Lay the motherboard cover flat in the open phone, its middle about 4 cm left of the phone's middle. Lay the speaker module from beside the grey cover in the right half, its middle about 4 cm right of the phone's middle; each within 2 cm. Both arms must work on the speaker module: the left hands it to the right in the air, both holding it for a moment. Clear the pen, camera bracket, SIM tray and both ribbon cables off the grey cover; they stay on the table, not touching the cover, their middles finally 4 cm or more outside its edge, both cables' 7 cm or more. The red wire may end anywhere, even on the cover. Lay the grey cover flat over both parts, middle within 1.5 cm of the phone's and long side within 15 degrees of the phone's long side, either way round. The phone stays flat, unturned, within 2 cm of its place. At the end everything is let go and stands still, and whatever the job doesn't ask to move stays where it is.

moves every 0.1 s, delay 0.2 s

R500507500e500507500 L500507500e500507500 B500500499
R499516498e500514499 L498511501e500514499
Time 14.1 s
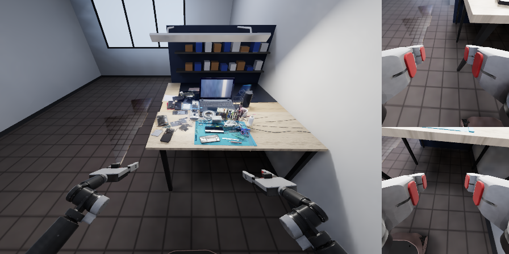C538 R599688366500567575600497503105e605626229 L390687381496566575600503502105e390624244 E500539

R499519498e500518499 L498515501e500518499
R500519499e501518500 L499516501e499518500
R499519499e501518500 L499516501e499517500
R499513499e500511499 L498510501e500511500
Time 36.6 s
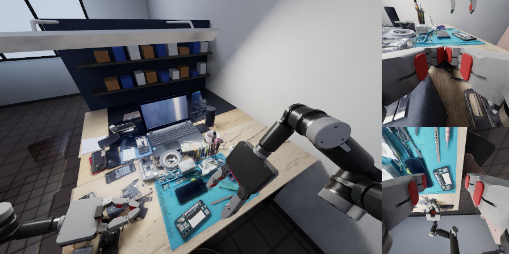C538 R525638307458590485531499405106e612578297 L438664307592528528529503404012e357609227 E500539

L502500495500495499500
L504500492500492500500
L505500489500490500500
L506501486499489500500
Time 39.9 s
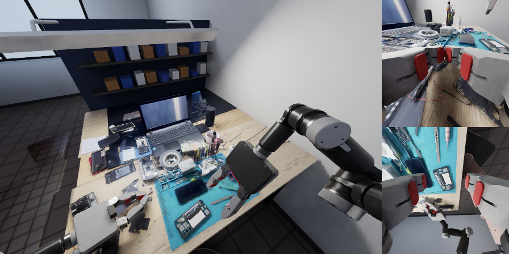C538 R525638307458590485531499405106e612578297 L444662321570529565567503426012e378613197 E500539

L500504500
L500502500
hold
hold
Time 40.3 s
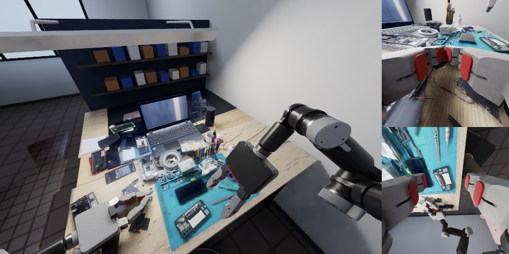C538 R525638307458590485531499405106e612578297 L444664321570529565567503426012e379614198 E500539

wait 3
L500501500
L500502500499499499500
hold
L500502500
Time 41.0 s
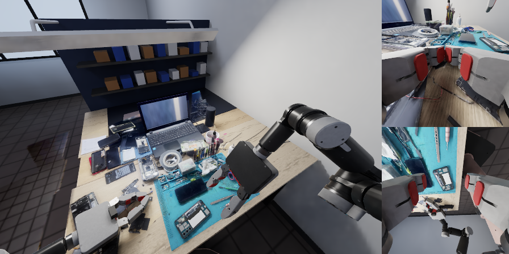C538 R525638307458590485531499405106e612578297 L444664321570528565567502426012e379614198 E500539

hold
hold
hold
hold
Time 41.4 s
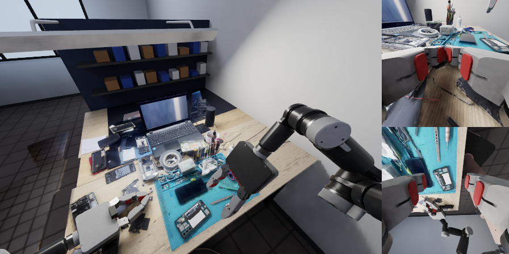C538 R525638307458590485531499405106e612578297 L444664321570528565568502426012e379614198 E500539

L500500500500501501500
L501501500
L501501499501499500500
L502501498501497500500
L504501496500493500500
L506500494499491500500
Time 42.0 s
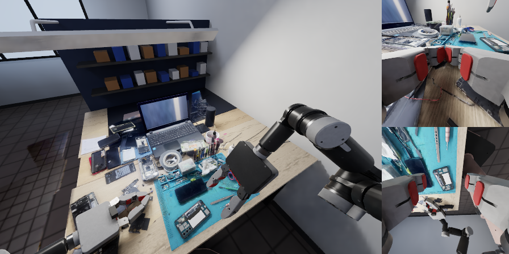C538 R525638307458590485531499405106e612578297 L444664321570528566568503427012e381614197 E500539

L507501493499490499500
L507501493500490500500
L505501494500493500500
L504500496500496499500
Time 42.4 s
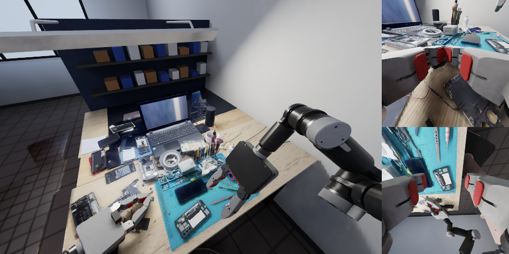C538 R525638307458590485531499405106e612578297 L446664319560528575578503437012e391611188 E500539

L502496499
L501491499e510498496
L495488501500504500518e491502504
L490485503500508500518
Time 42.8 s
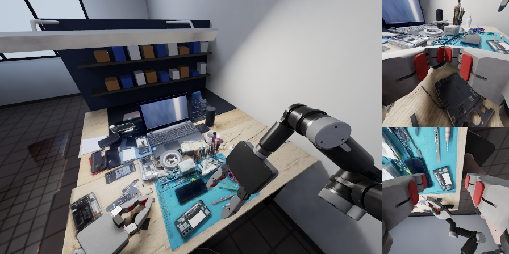C538 R525638307458590485531499405106e612578297 L448664318556528578581503441012e397609185 E500539

L480491506501517500540
L472498508502524499540
L471501510502520500540
L474498512502516500529
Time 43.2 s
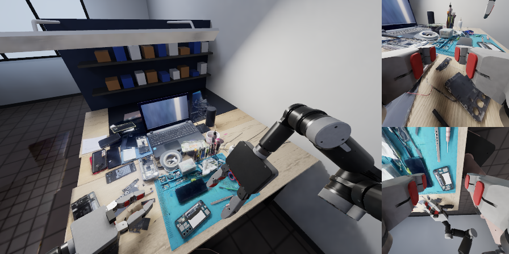C538 R525638307458590485531499405106e612578297 L443660317571527565567501426061e381611194 E500539

L483499509501511500520
L490500506500506500510
L495499503
L498500501
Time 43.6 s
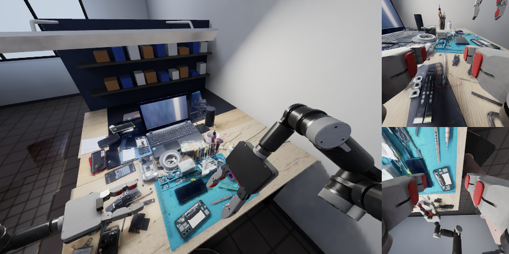C538 R525638307458590485531499405106e612578297 L434659321583525549550503414104e363612216 E500539

hold
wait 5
R498499500 L497500496500499500500 B502501495
R496500499500498500500 L495500492500498500500 B504502490
R495500499500497500500 L494500491500497500500 B505503485
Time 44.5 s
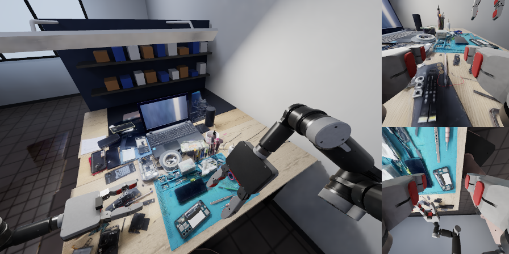C538 R525638307458590485531499405106e612578297 L433659321584525548549503413106e362612219 E500539

R495500499500497500500 L494500490 B506503483
R496500499 L495501490500498500500 B506503481
R496500499500498500500 L494501491500497500500 B506504480
R495500499500497500500 L495500490500497500500 B506504480
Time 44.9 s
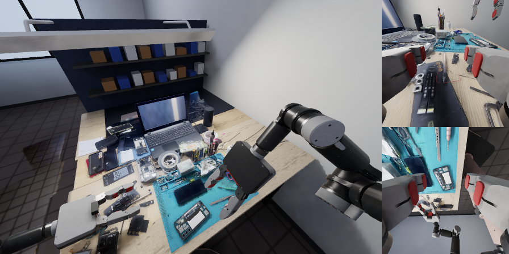C538 R526638306458590485533499406106e613577296 L434658319583525549550503413106e365610216 E500539

R495500499500497500500 L495500490500497500500 B506504480
R495499498 L495501490 B506504480
R496500498500498500500 L495501490499498500500 B506504480
R496500499500497500500 L495500491500497500500 B507504480
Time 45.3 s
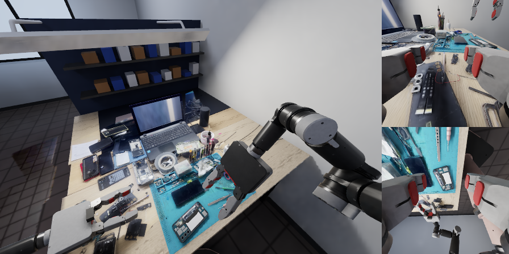C539 R523641308459590483538499408106e609580300 L431662314580525554555503417106e367613208 E500539

R497500500 L497500495 B505503486
L499500498 B503502491
hold
hold
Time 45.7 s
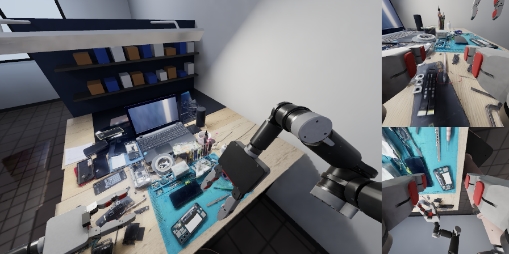C538 R521641308460590481540499408106e607579301 L428662313579525556557503418106e368612205 E500539

hold
hold
hold
L501504500499499500460
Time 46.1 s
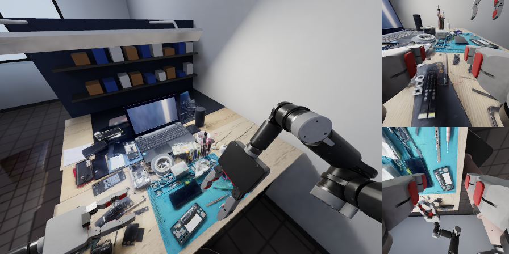C538 R521641308460590481540499409106e607579301 L428662313579525556558503418106e368612205 E500539

L501507500499498500460
L501507500500498500460
L501508500500498500463
L500505500499499500507
L500502500
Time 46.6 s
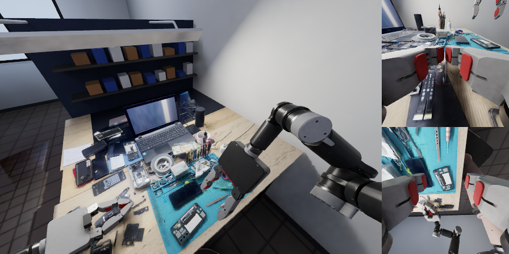C538 R521641308460590481541499409106e607579301 L428663313577525558559503420019e369612204 E500539

L500502500
L500502500
L500503500
L500504500
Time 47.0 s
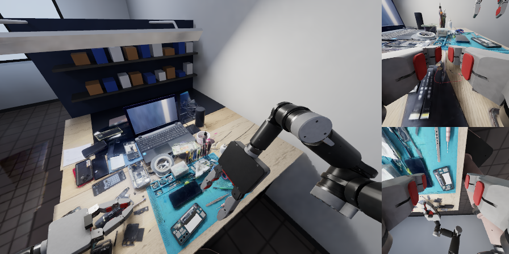C538 R521641308460590481541499409106e607579301 L429665312577525558560502420023e370613203 E500539

L500505500
L500505500
L500503500
L500502500
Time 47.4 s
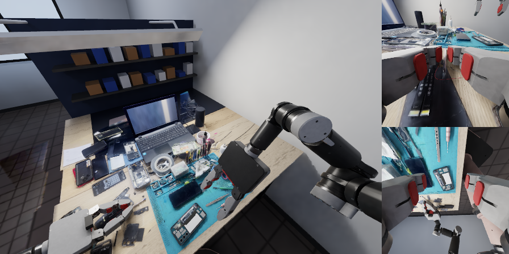C538 R521641308460590481541499409106e607579301 L428667313577526559560502420022e370613204 E500539

hold
hold
hold
hold
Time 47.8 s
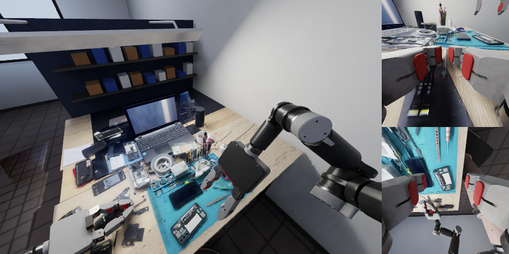C538 R521641308460590481541499409106e607579301 L428667313577526559560503420023e370613204 E500539

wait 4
L500500500500500500493
L500499500500500500493
L500499501500500500496
hold
L500499500501500500506
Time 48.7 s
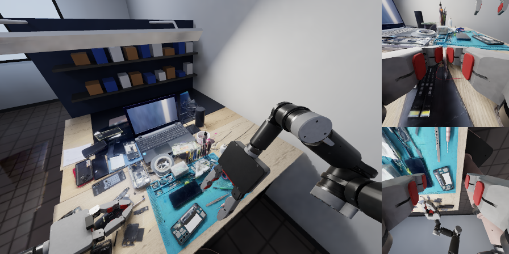C538 R521641308460590481541499409106e607579301 L428667313577526559560502420012e370613205 E500539

L500499500500500500505
hold
hold
L500500500501500500505
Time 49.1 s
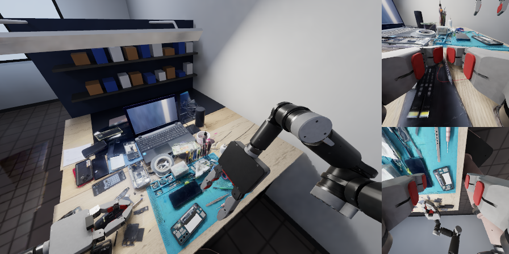C538 R521641308460590481541499409106e607579301 L429667313577526558560502420008e370613205 E500539

hold
hold
hold
hold
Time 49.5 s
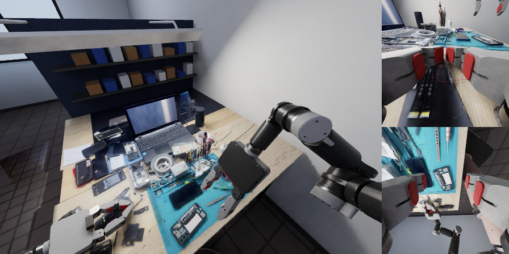C538 R521641308460590481541499409106e607579301 L429667313577525559560503420009e370613205 E500539

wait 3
L500499500
L500497500
L500493500
L500490500
L500488499
L500486500
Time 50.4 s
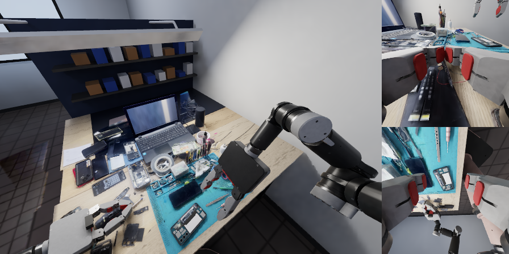C538 R521641308460590481541499409106e607579301 L429665313577525558560503420009e370613204 E500539

L500488500
L500490500
L500495500
hold
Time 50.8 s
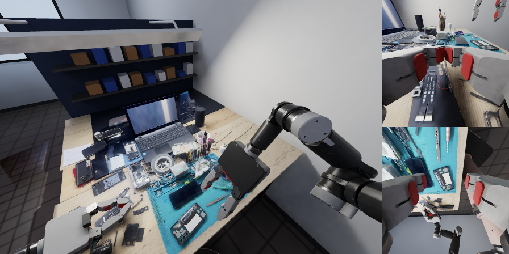C538 R521641308460590481541499409106e607579301 L429660312577525558560503420009e370612202 E500539

hold
hold
L501500501500499500540
L502501503500498500540
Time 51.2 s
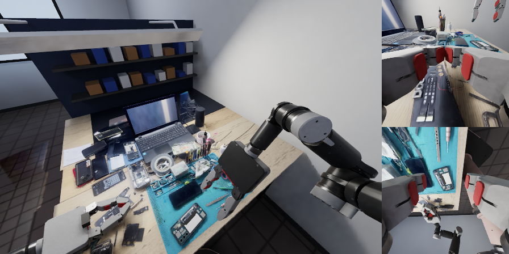C538 R521641308460590481541499409106e607579301 L429659312577525558560503420009e370611201 E500539

L506503505500495499521
L508505508500491499509
L509504509500491499500
L509504509501491499500
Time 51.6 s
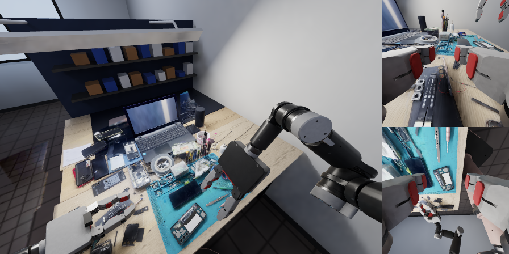C538 R521641308460590481541499409106e607579301 L430660315574525563564503424056e373612199 E500539

L506503506501493499500
L504501503500496499500
L502500502
hold
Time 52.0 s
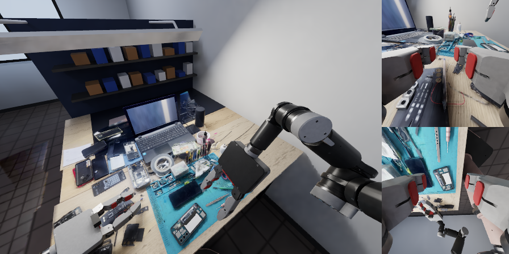C538 R521641308460590481541499409106e607579301 L433662318567523571573502431056e382613194 E500539

hold
hold
hold
hold
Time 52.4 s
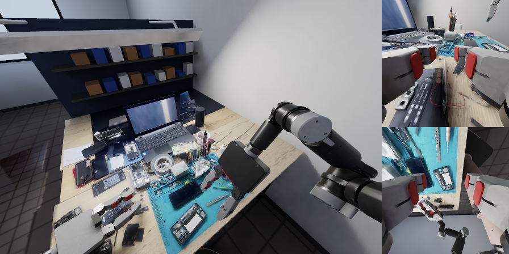C538 R521641308460590481541499409106e607579301 L433662318566523572573502432056e383613193 E500539

hold
hold
hold
hold
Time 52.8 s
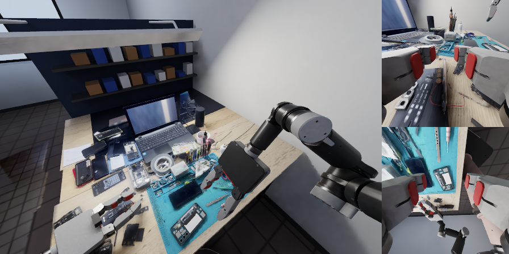C538 R521641308460590481541499409106e607579301 L433662318566523572573502432056e383613193 E500539

hold
hold
hold
hold
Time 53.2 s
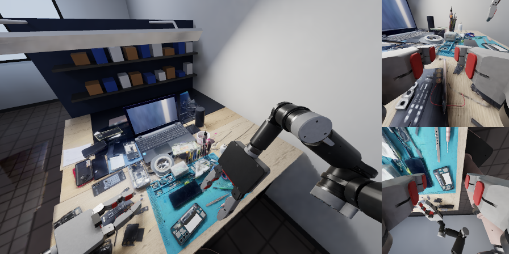C538 R521641308460590481541499409106e607579301 L433662318566523572573502432057e383613193 E500539

hold
hold
hold
hold
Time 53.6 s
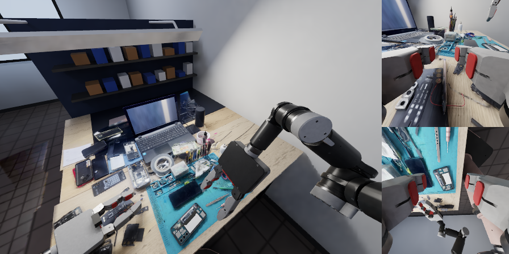C538 R521641308460590481541499409106e607579301 L433662318566523572573502432057e383613193 E500539

hold
hold
hold
hold
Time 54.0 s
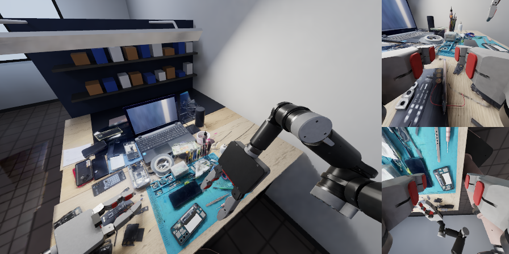C538 R521641308460590481541499409106e607579301 L433662318566523572573502432057e383613193 E500539

hold
hold
hold
hold
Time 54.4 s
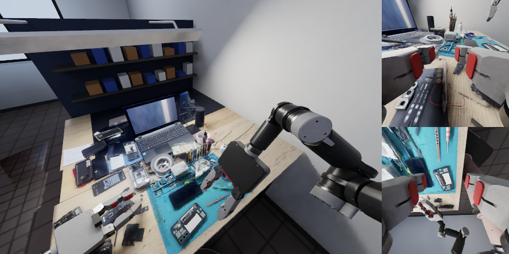C538 R521641308460590481541499409106e607579301 L433662318566523572573502432056e383613193 E500539

hold
hold
hold
hold
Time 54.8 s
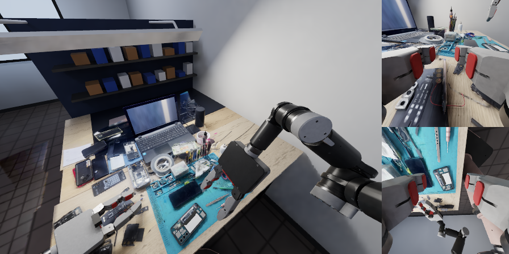C538 R521641308460590481541499409106e607579301 L433662318566523572573502432056e383613193 E500539

hold
hold
hold
hold
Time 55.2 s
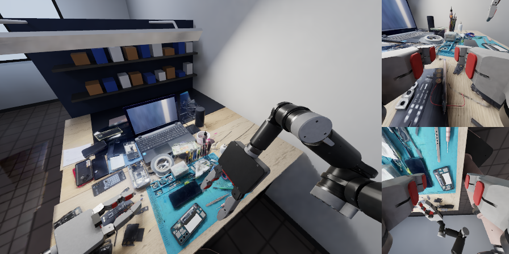C538 R521641308460590481541499409106e607579301 L433662318566523572573502432055e383613193 E500539

hold
hold
hold
hold
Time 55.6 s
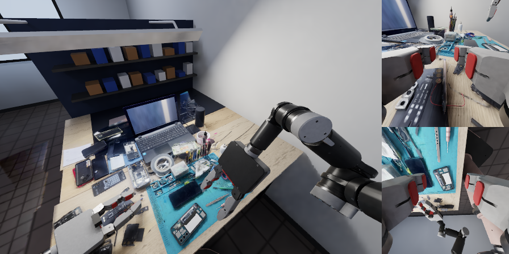C538 R521641308460590481541499409106e607579301 L433662318566523572573502432054e383613193 E500539

hold
hold
hold
hold
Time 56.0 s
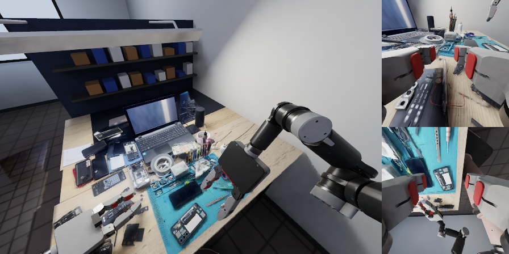C538 R521641308460590481541499409106e607579301 L433662318566523572573502432055e383613193 E500539

hold
hold
hold
hold
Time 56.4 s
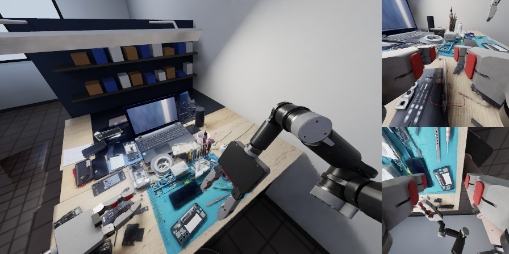C538 R521641308460590481541499409106e607579301 L433662318566523572573502432056e383613193 E500539

hold
hold
hold
hold
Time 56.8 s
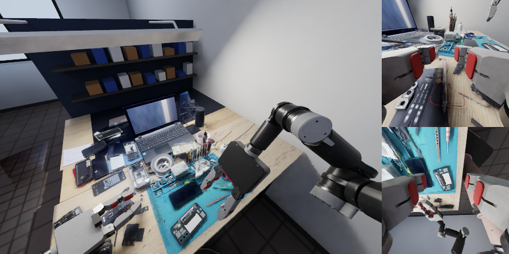C538 R521641308460590481541499409106e607579301 L433662318566523572573502432057e383613193 E500539

hold
hold
hold
hold
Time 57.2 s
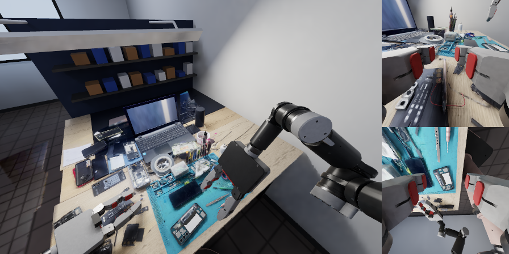C538 R521641308460590481541499409106e607579301 L433662318566523572573502432057e383613193 E500539

hold
hold
hold
hold
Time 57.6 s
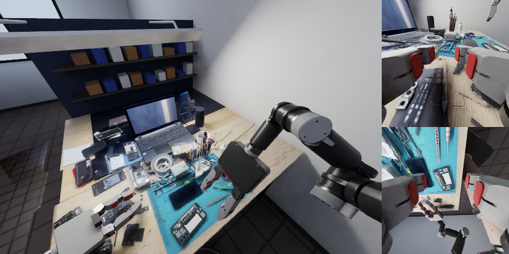C538 R521641308460590481541499409106e607579301 L433662318566523572573502432056e383613193 E500539

hold
hold
hold
hold
